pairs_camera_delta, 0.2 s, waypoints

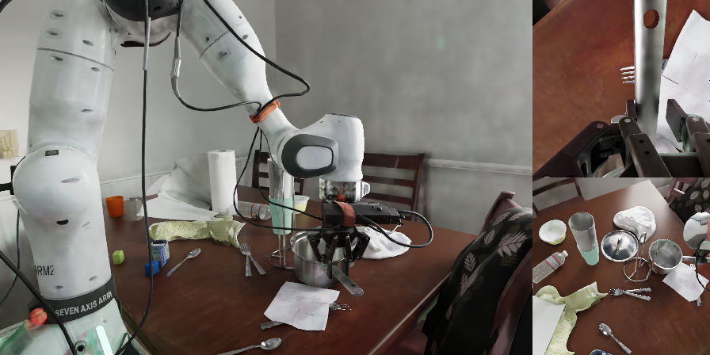R 160 213 711, 2 98 18, -99 4 -10, 34. Camera 443, -4 -98 -21

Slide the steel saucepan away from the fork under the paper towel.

position x=+4 y=+0 z=+4 rotation rx=+1.3 ry=-0.2 rz=-1.3 grip=-34
